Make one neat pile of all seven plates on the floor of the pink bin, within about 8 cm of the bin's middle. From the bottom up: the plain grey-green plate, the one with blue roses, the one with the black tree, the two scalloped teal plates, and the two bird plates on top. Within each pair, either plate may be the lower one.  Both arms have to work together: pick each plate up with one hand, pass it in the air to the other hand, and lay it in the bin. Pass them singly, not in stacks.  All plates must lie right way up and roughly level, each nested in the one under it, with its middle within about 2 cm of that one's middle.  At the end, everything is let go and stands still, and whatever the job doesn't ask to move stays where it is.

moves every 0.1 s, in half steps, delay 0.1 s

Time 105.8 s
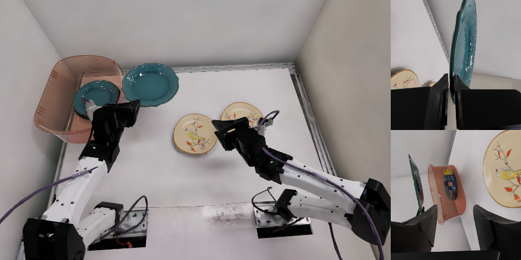C561 R521692355467541585532590469046 L440670374497529596515405529005

R519678487466500469500 L344486552498468494495
R515624491477500480500 L339486554500468494495
R512588495485500489500 L339480554502466494495
R512554495490500495500 L343480554500468496495
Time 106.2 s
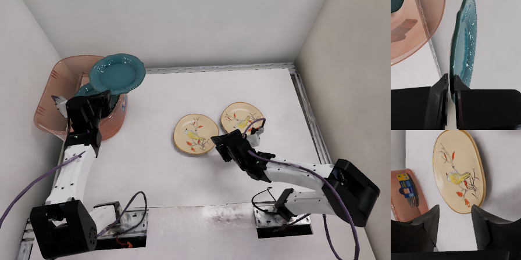C561 R523713353473557578545579458043 L413669383476531592506406534005

R512536497494502498500 L346480553498468496495
R514530495494502496500 L364502546476476496495
R515532493494502496500 L381530535456480495495
R517534491492502493500 L418550518446488492495
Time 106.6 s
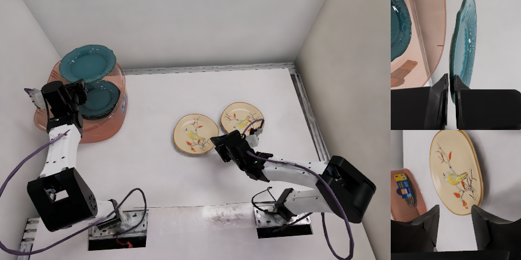C561 R522713354472556578544579458043 L390665392462536585500408539005

R517534491492502493500 L448568502446494492495
R515532491492502493500 L477572484457498491495
R512524495494502496500 L492562479469500492495
R506512496 L496546480481500493495
